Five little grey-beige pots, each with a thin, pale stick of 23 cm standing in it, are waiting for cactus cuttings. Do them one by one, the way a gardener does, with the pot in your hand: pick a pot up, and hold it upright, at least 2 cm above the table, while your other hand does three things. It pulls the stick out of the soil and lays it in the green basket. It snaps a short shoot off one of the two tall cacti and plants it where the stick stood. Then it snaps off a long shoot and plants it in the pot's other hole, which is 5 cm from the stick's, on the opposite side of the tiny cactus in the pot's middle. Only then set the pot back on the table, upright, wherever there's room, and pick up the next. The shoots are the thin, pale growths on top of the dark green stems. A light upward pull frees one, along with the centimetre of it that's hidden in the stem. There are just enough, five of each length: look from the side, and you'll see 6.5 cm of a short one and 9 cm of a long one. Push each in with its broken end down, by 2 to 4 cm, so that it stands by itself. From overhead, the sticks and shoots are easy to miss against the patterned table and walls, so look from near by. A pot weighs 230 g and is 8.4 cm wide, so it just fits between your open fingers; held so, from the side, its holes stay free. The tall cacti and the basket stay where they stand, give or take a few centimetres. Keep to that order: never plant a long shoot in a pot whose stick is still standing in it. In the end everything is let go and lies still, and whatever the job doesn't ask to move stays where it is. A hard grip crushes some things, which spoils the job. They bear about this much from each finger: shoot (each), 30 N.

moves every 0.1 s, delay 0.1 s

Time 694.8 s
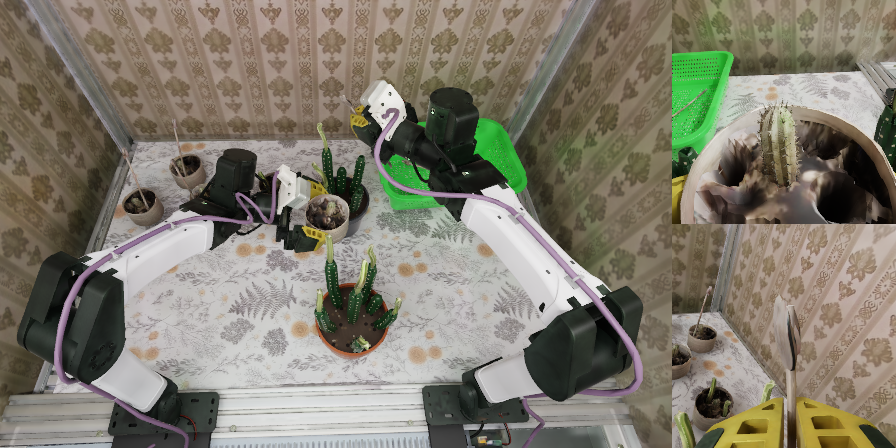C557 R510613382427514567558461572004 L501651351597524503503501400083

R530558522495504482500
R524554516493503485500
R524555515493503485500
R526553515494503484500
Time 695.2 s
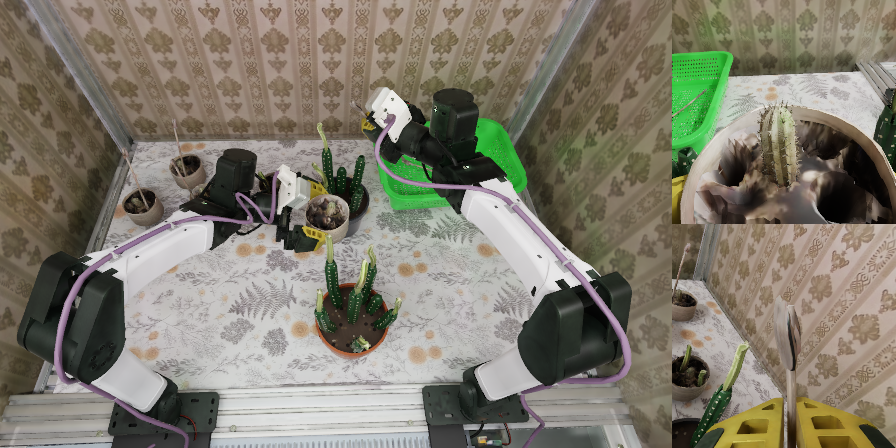C557 R516622389432521570555452568004 L501651351597524503502501400083

R531556520494504482500
R527551515493504485500
R527549515493504485500
R528545516494504485500
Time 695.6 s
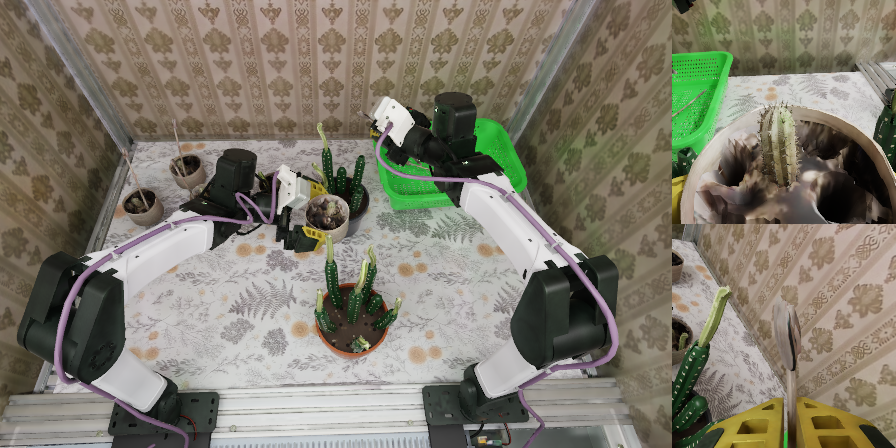C557 R521631395436529571551446567004 L501651351597524502502501400083

R534547521495505483500
R530540517495504486500
R530537516495504486500
R530535517495504485500
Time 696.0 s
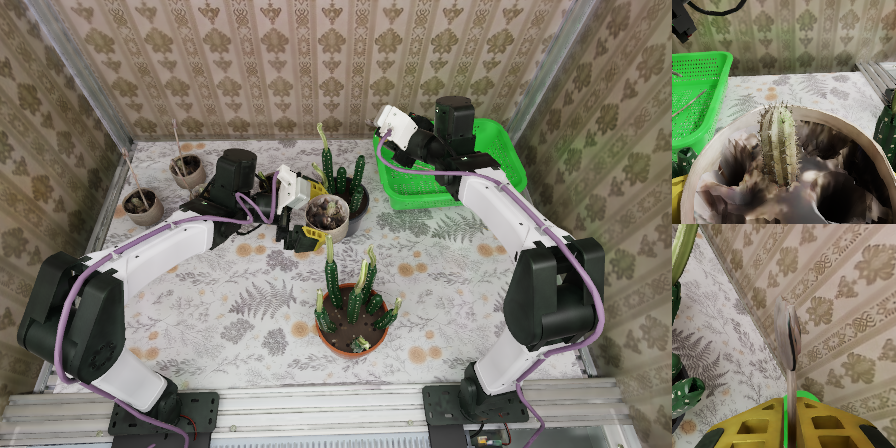C557 R528642402442538572545441567004 L501651351597524502502501400083

R533538521495504484500
R529536515494504486500
R531540514493503486500
R532540515493503485500
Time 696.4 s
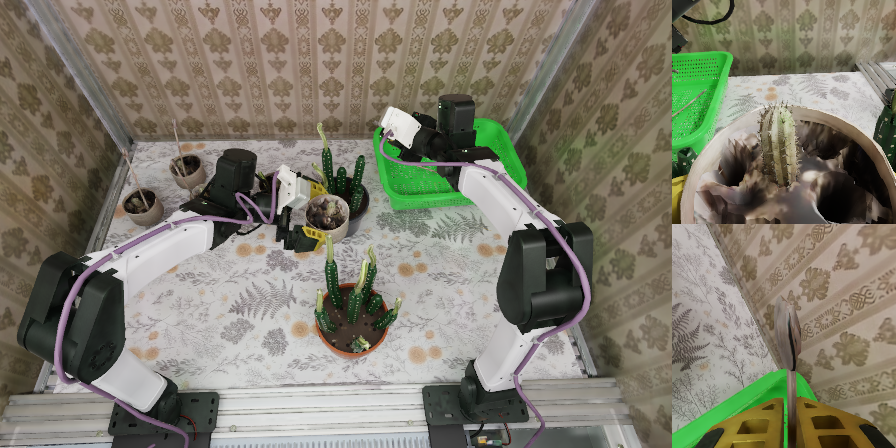C557 R534649409449544574540436566004 L501651351597524502502501400083

R535542519493503484500
R530539512493503487500
R531541511492503487500
R532541512491503486500
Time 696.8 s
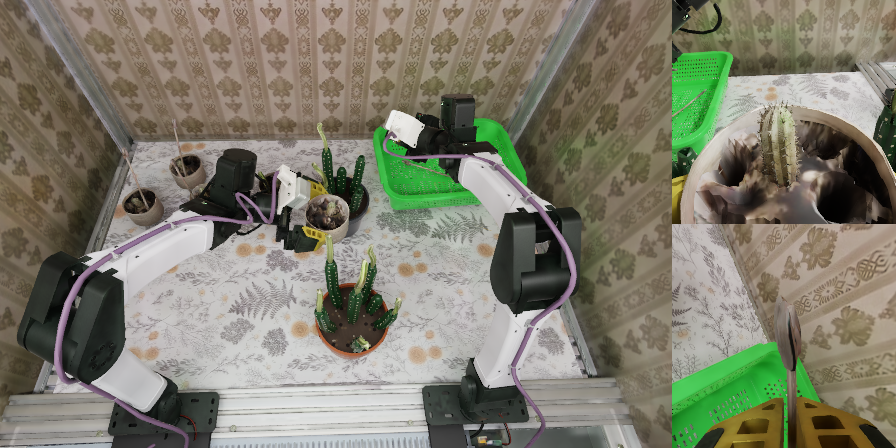C557 R540656416454549575535433565004 L501651351597524502502501400083

R535542518491503485500
R531539511491503487500
R532542509490502487500
R532543509489502487500
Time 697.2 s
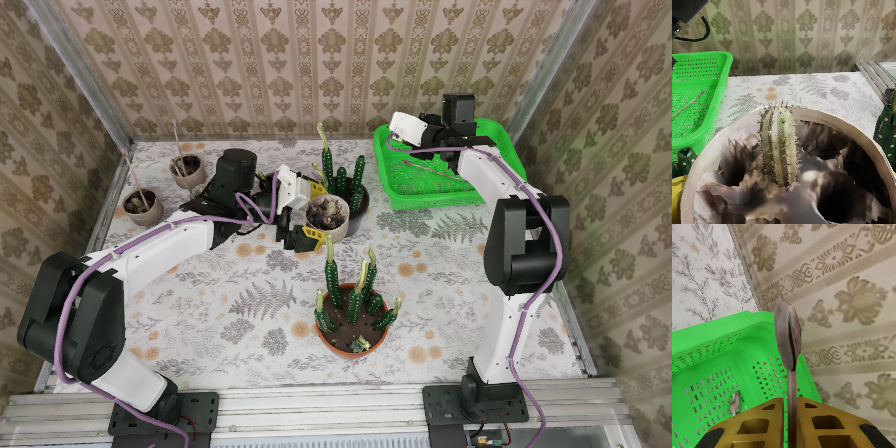C557 R546664423461555574528430566004 L501651351597524502502501400083

R536545515489502486500
R531542507489502488500
R532545505488502488500
R532545506487501487500
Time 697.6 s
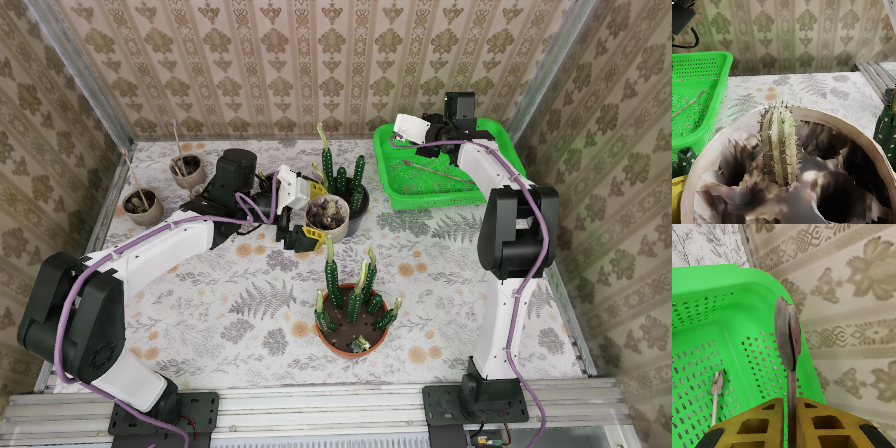C557 R553671431468560573521429567004 L501651351597524502502501400083

R535547512487501487500
R531543504488501489500
R527549496487501491500
R522549492487501493500
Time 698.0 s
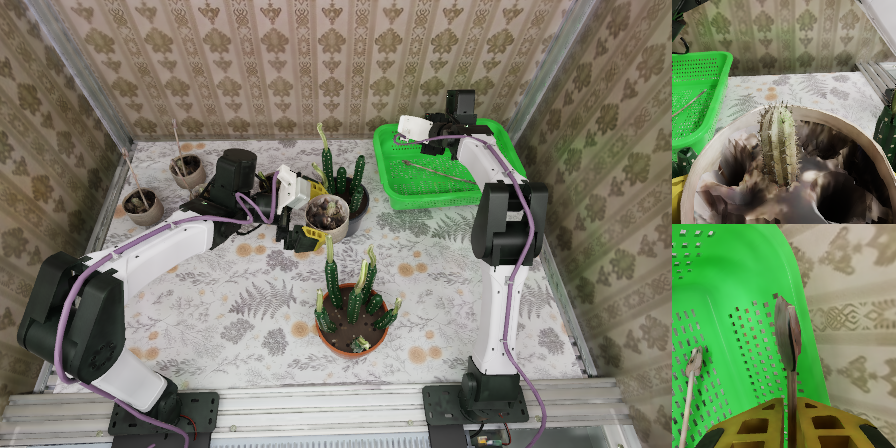C557 R559678437474564572515429569004 L501651351597524502502501400083

R519547495489501494500
R518543494490501495500
R517539492491501495500
R515533492492501496500
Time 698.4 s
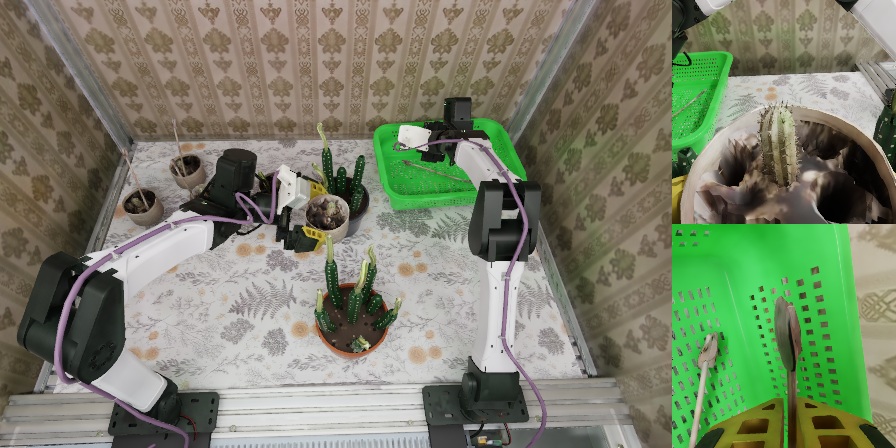C557 R561687438476568569512432572004 L501651351597524502502501400083

R514529492493502497500
R513529492494502498500
R513529492494502498500
R513531492494502498500
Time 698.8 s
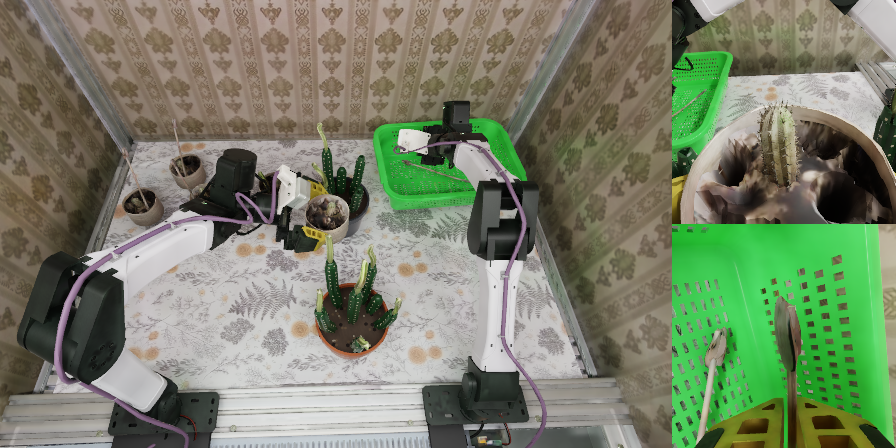C557 R561690438476570568511432573004 L501651351597524502502501400083

R513536490493502498500
R513538489493502498500
R513536488492502498500
R513534488492502498500
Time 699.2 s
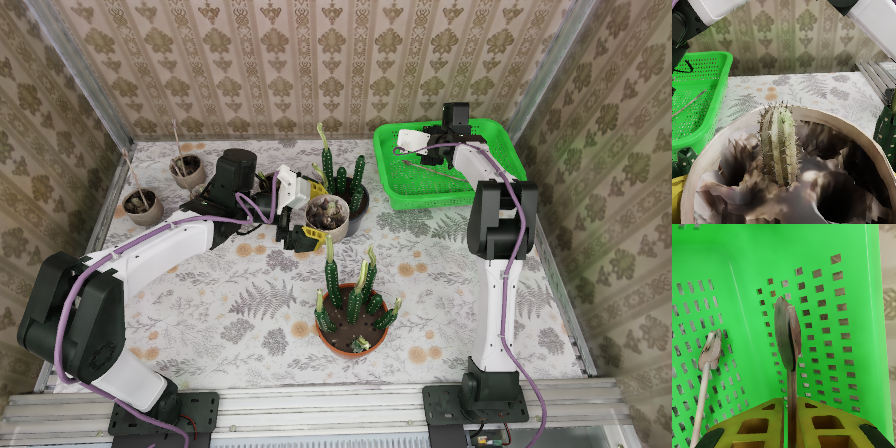C557 R561691439476568569511431572004 L501651351597524502502501400083

R513531488492502498500
R513530488492502498500
R513529488492502498500
R513529488492502498500
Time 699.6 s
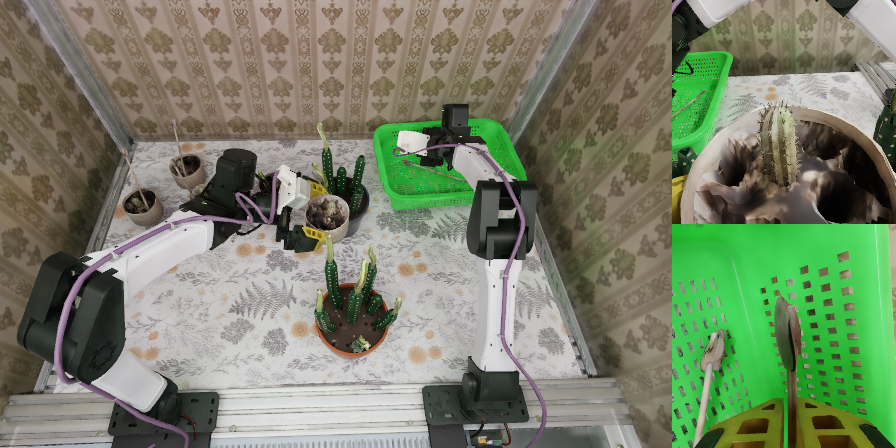C557 R561692439476568569511431572004 L501651351597524502502501400083

R511527488493501498500
R507520491494501498500
R502510494497500499500
R499501497
